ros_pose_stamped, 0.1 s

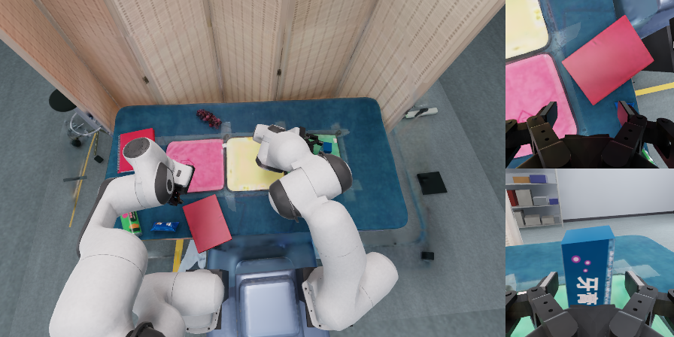R 547 -291 108, -19 -94 -27, -98 20 0, 78. L 335 289 242, -3 -11 -99, -97 24 0, 72. Camera 39 36 1120, 40 0 -92, -2 -100 0
right_pose: {position: {x: 0.5472, y: -0.2913, z: 0.1085}, orientation: {x: 0.504, y: -0.617, z: 0.382, w: 0.469}}
right_gripper: {position: 0.0782}
left_pose: {position: {x: 0.3345, y: 0.2890, z: 0.2423}, orientation: {x: 0.615, y: -0.786, z: 0.035, w: 0.046}}
left_gripper: {position: 0.0718}

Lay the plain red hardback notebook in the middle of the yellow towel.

right_pose: {position: {x: 0.5542, y: -0.2639, z: 0.1203}, orientation: {x: 0.504, y: -0.618, z: 0.385, w: 0.465}}
right_gripper: {position: 0.0783}
left_pose: {position: {x: 0.3405, y: 0.3185, z: 0.1580}, orientation: {x: 0.506, y: -0.856, z: 0.042, w: 0.091}}
left_gripper: {position: 0.0720}
